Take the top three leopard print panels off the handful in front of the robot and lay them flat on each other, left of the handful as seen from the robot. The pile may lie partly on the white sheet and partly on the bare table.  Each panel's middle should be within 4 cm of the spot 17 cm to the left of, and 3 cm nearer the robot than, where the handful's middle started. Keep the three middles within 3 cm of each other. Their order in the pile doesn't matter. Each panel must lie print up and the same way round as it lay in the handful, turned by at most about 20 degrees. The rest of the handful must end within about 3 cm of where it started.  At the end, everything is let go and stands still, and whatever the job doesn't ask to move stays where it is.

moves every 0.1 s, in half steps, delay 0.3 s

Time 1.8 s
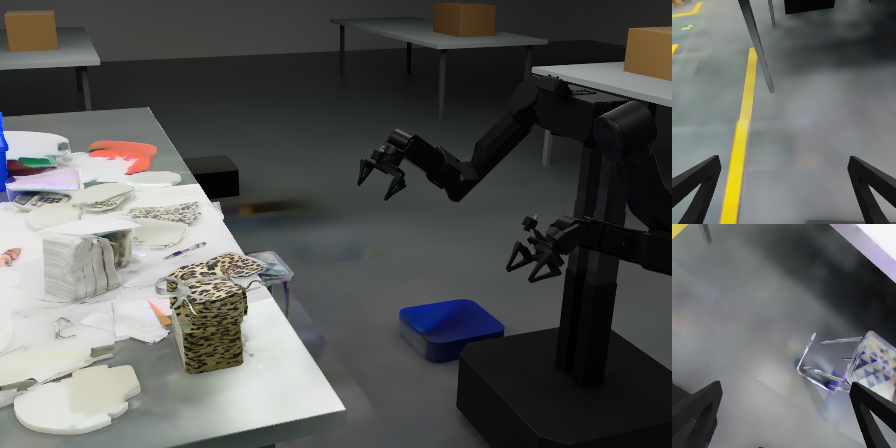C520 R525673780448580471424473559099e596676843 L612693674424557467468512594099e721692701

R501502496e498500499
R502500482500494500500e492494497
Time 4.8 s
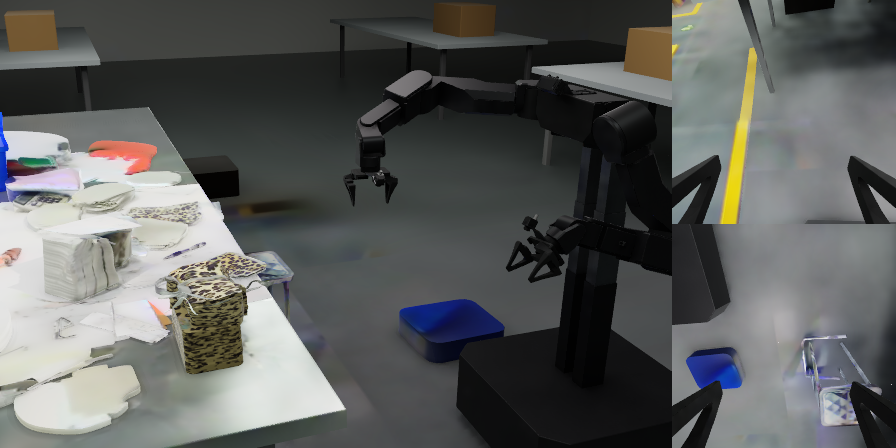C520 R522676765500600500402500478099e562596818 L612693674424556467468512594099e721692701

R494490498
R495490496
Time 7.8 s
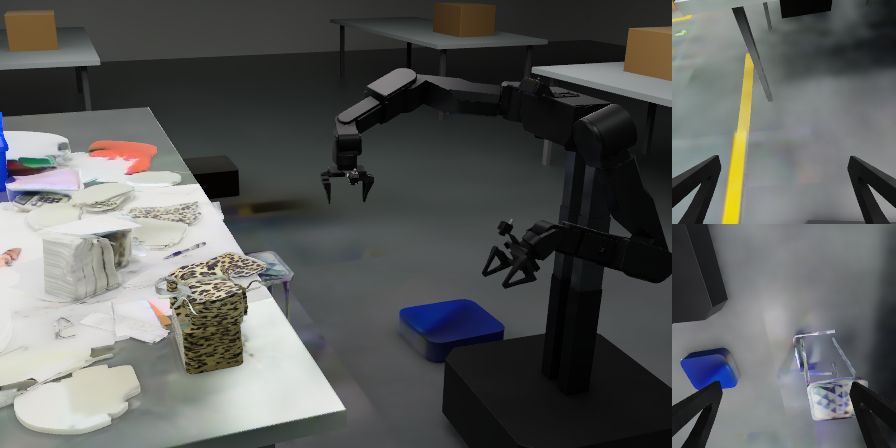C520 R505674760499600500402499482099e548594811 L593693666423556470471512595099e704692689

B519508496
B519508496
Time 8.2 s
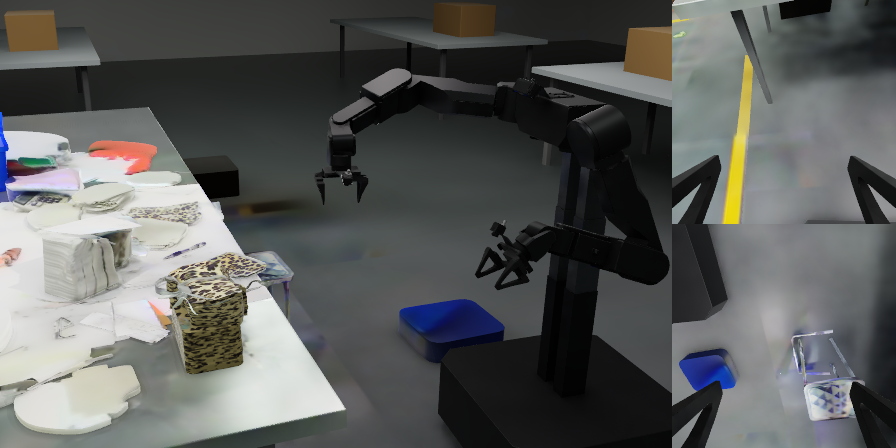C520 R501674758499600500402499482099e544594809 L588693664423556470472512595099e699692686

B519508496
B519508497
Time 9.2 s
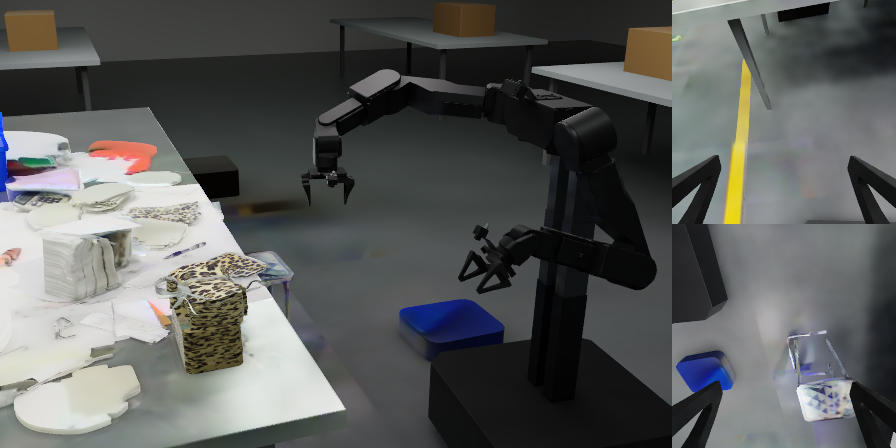C520 R491674755499600500401499484099e536594805 L577693658422556472474512596099e688692678

B519507497
B519508497
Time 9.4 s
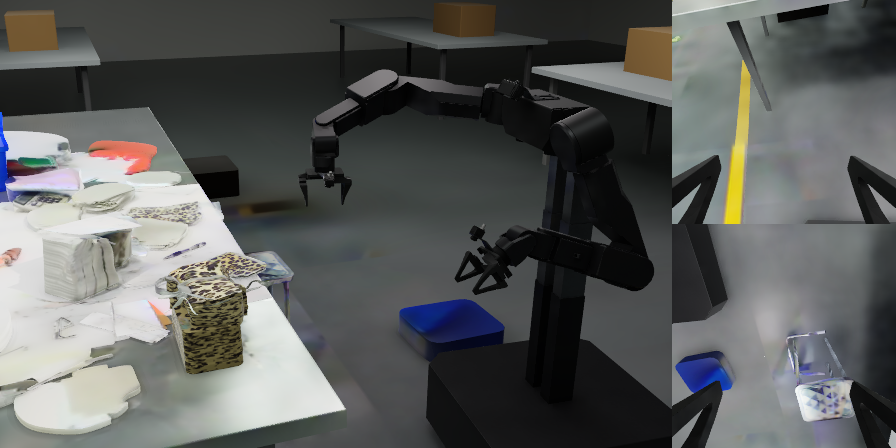C520 R489674754499600500401499485099e534594804 L574693657422556472474512596099e686692677

B519508496
B519508496
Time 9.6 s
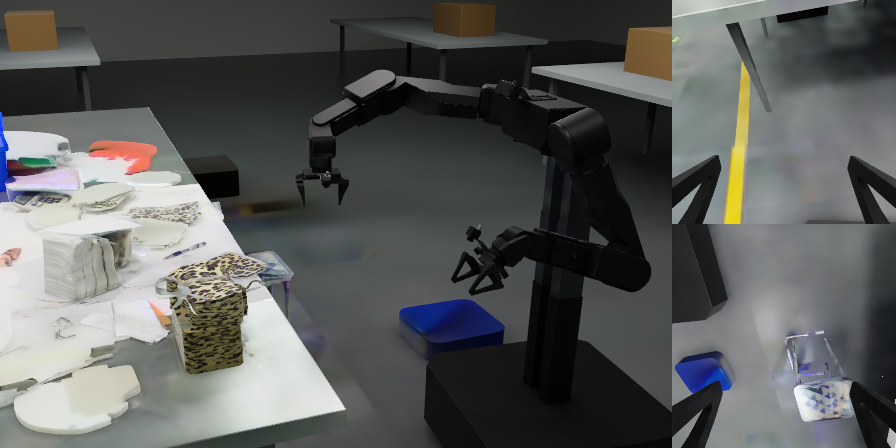C520 R488674753499600500401499485099e533594803 L573693657422556472475512596099e684692676

B519508496
B519508496
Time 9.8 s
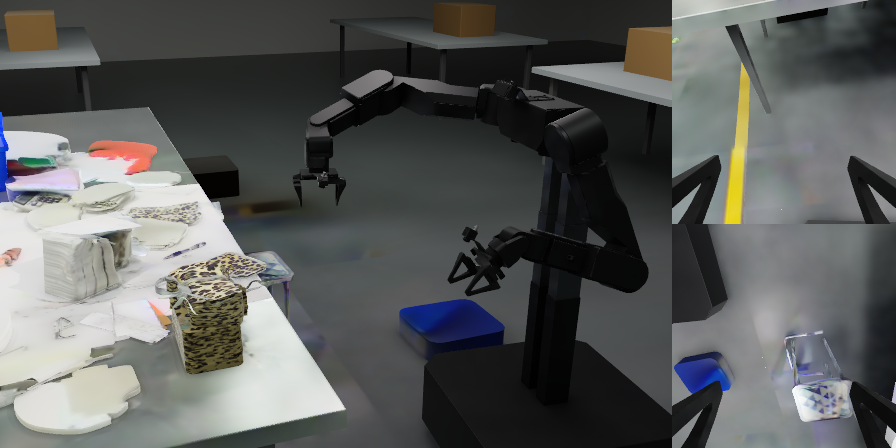C520 R485674753499600500401499485099e530594802 L570693655422556473475512596099e681692674

B519508497
B519508497
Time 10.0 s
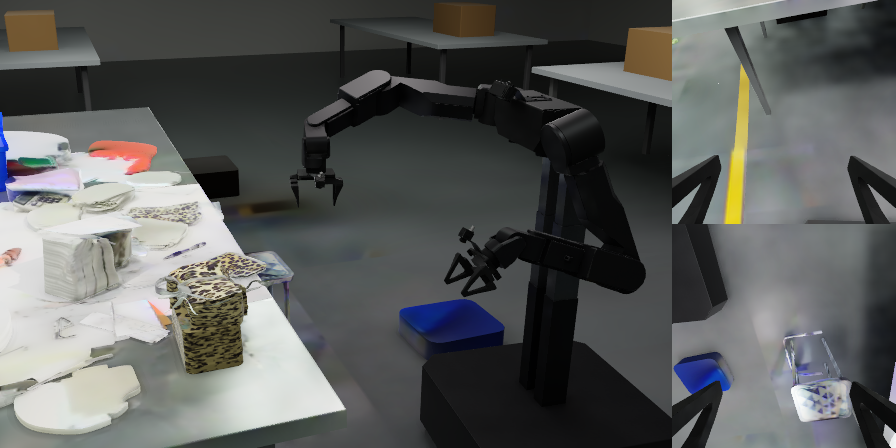C520 R483674752499600500401499486099e528594802 L567693654422556473475512596099e679692673

B519508497
B519508496
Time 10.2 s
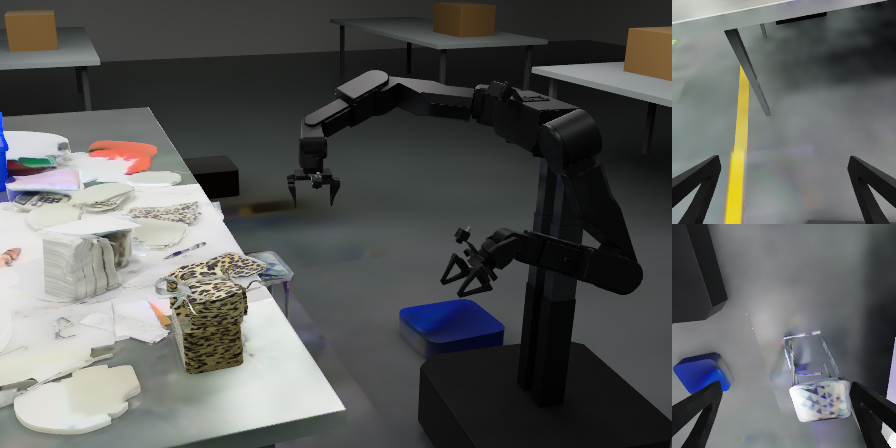C520 R481674751499600500401499486099e527594801 L565693653422556473476512596099e676692671

B519508496
B519508496
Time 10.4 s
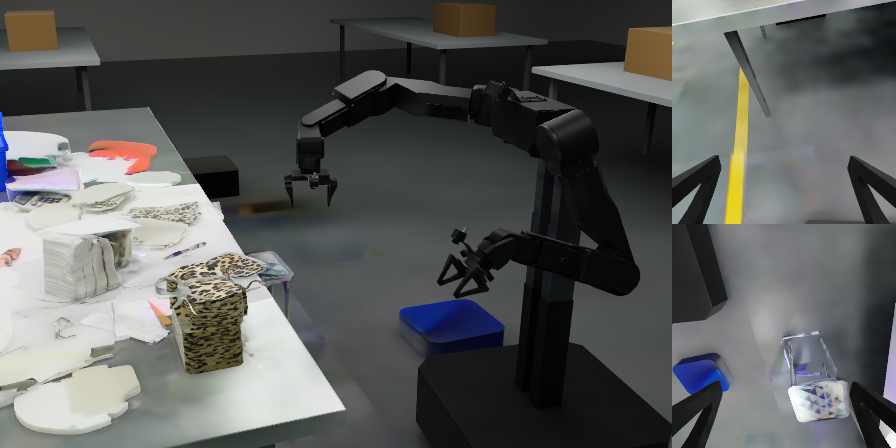C520 R479674750499600500401499487099e525594800 L563693652422556473476512596099e674692670

B519508496
B519508497
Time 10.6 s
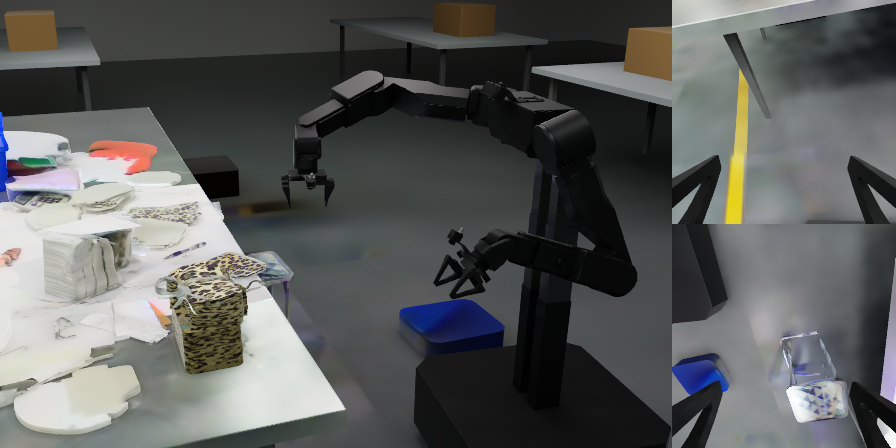C520 R477674750499600500401499487099e523594799 L560693651422556474476512596099e672692669

B519508497
B519508496
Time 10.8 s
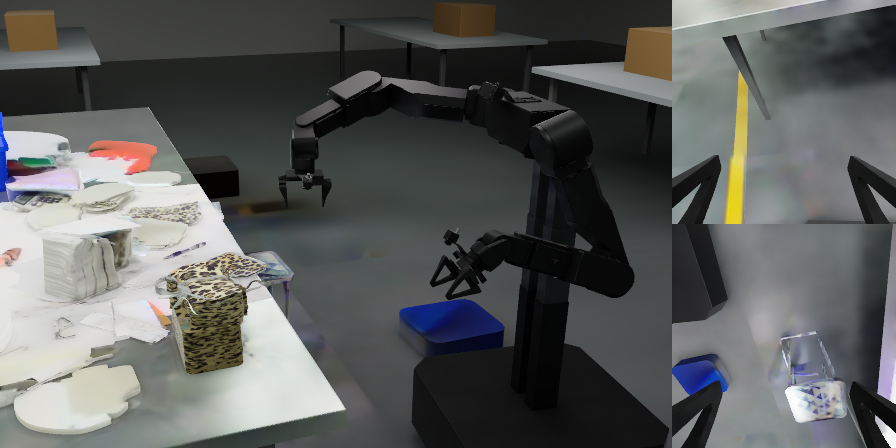C520 R475674749499600500401499487099e521594798 L558693650422556474477512597099e670692667

B519508496
B519507496
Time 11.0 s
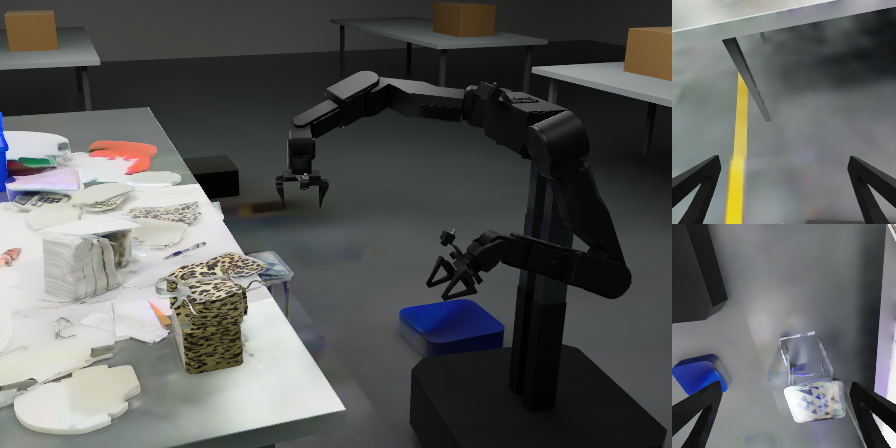C520 R473674748499600500401499488099e519594797 L556693649422556474477512597099e667692666

B519507496
B519507497
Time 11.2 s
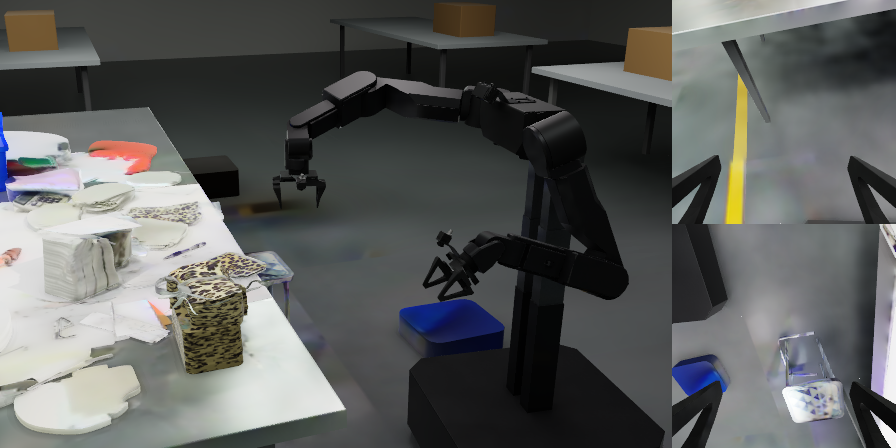C520 R472674748499600500401499488099e518594797 L554693649421556475477512597099e666692665

B519508497
B519508497
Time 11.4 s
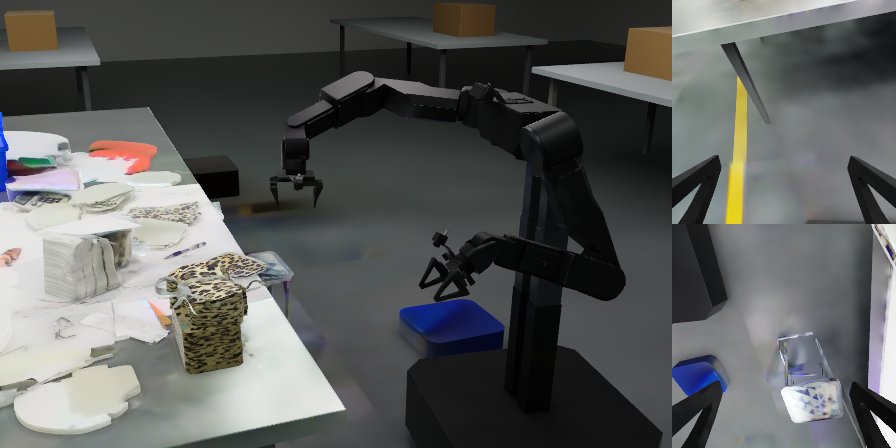C520 R469674747499600500401499489099e516594796 L551693648421556475478512597099e663692663

B519508496
B519508496
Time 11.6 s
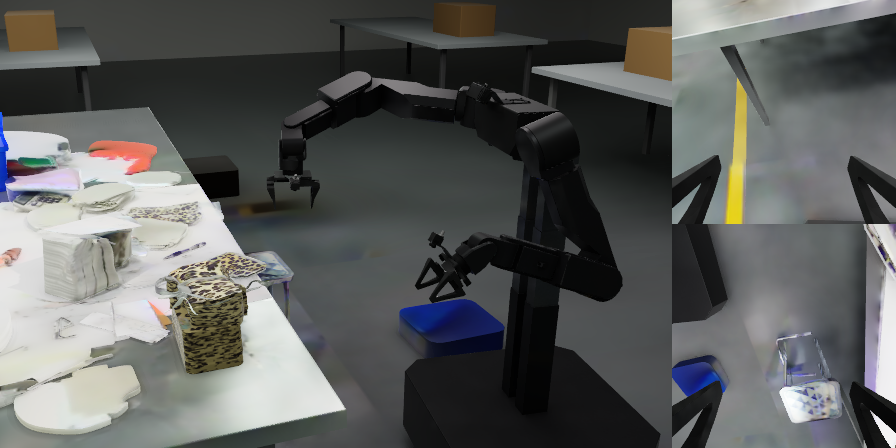C520 R467674747499600500401499489099e514594795 L548693647421556475478512597099e660692662

B519508496
B519508496
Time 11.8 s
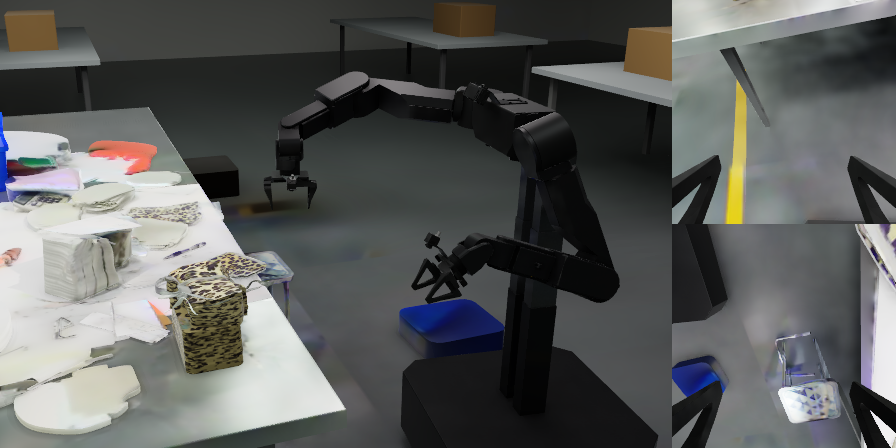C520 R466674746499600500401499489099e512594794 L547693646421556475478512597099e659692661

B519508496
B519508497
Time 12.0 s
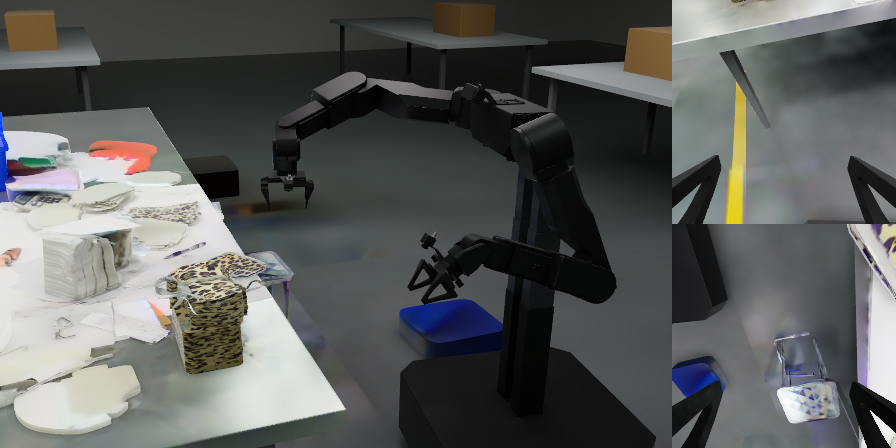C520 R463674746499600500401499490099e510594793 L543693645421556476479512597099e656692659

B519508497
B519508497
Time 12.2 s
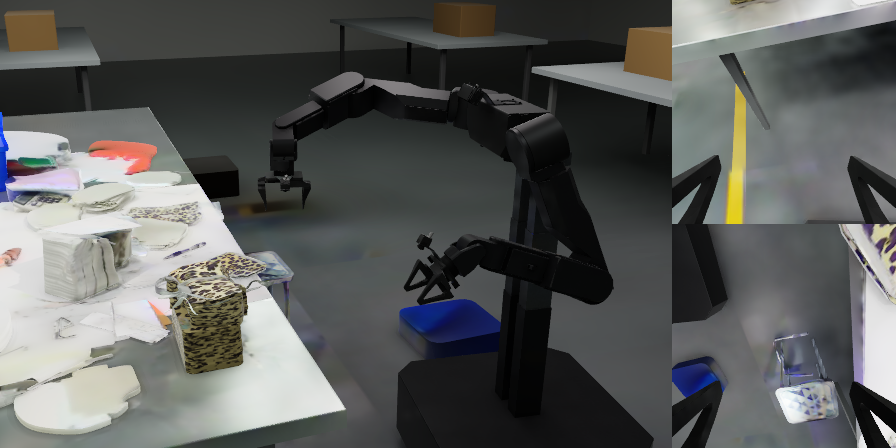C520 R461674745499600500400499490099e508594793 L541693644421556476479512597099e653692658

B519508496
B519508496
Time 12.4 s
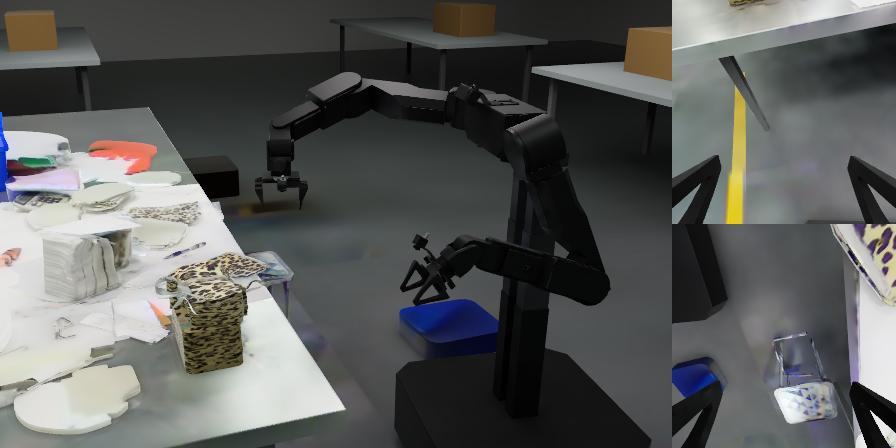C520 R460674745499600500400499490099e507594792 L539693643421556476480512597099e651692657

B519508496
B519508496
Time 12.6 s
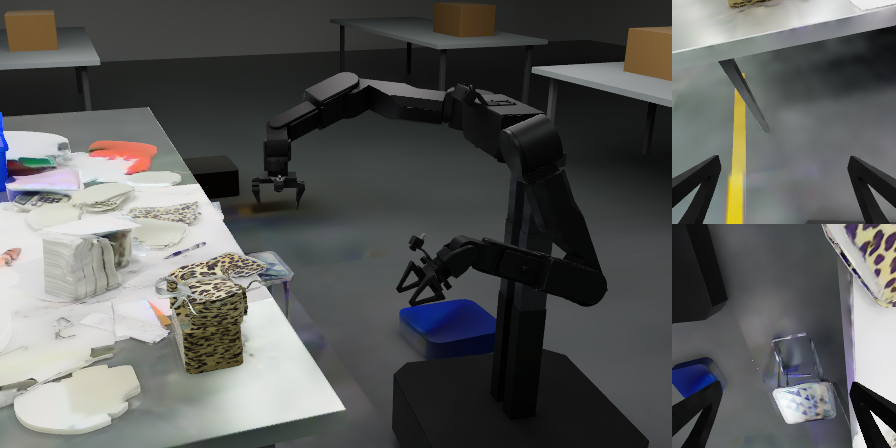C520 R457674744499600500400499491099e505594791 L537693642421556477480512597099e649692655

B519508497
B519508497
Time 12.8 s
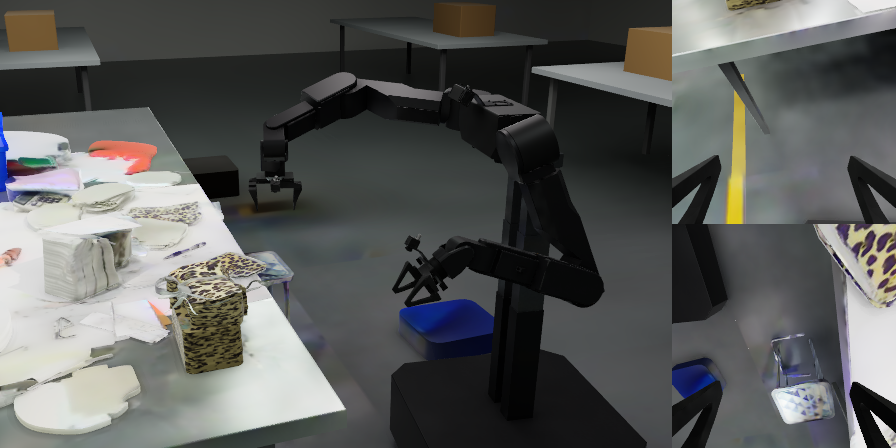C520 R455674743499600500400499491099e503594790 L534693641421556477480512597099e646692654

B519508496
B519508496
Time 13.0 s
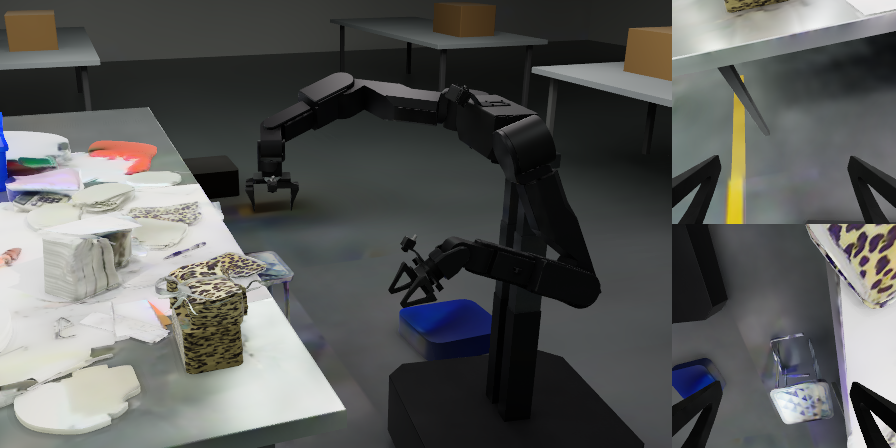C520 R453674743499600500400499492099e501594790 L531693640421556477481512597099e644692652

B519508496
B519508496
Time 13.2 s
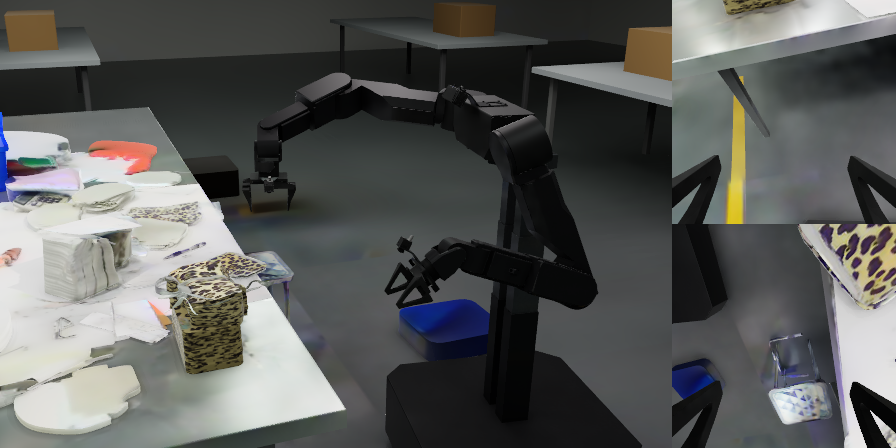C520 R451674742499600500400499492099e499594789 L529693639421556478481512597099e641692651

B519508497
B519508497
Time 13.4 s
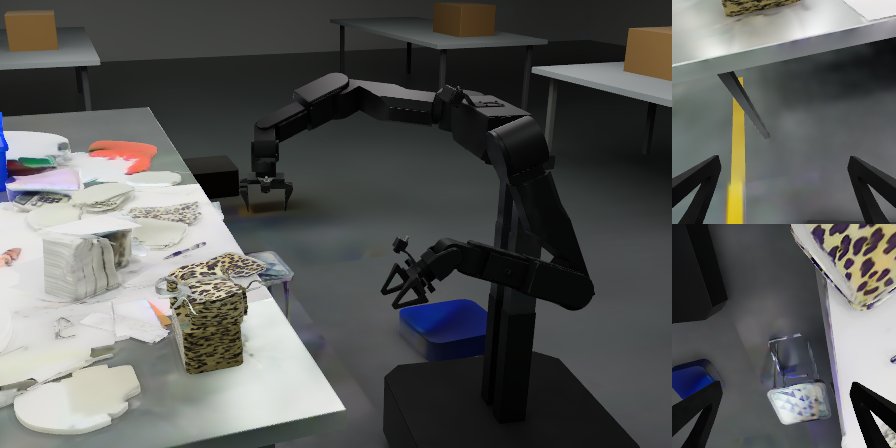C520 R449674742499600500400499492099e498594788 L527693639420556478481512598099e640692650

B519508497
B519507496
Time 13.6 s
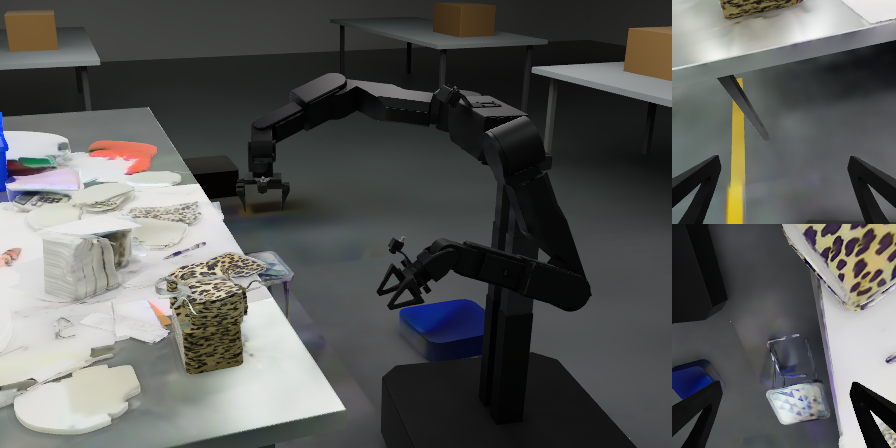C520 R447674741499600500400499493099e495594787 L524693638420556478482512598099e637692649

B519507496
B519507496
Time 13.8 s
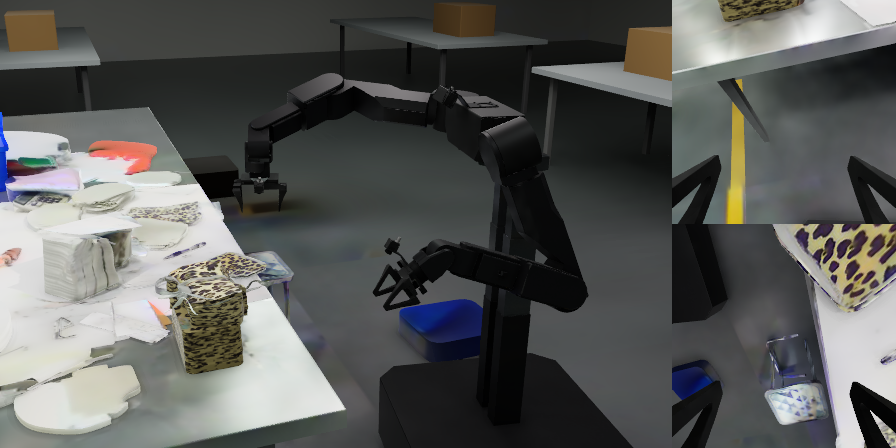C520 R445674740499600500400499493099e493594787 L522693637420556478482512598099e634692647

B519508496
B519508497
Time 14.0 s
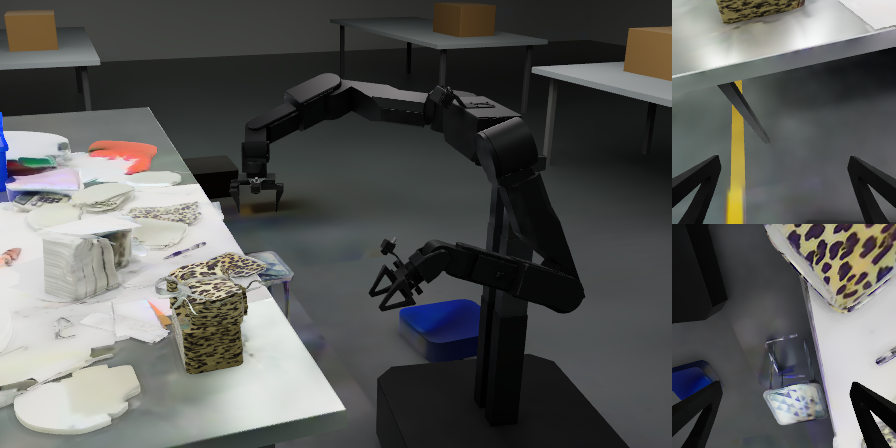C520 R443674740499600500400499493099e492594786 L519693636420556479483512598099e632692646

B519508497
B519508497
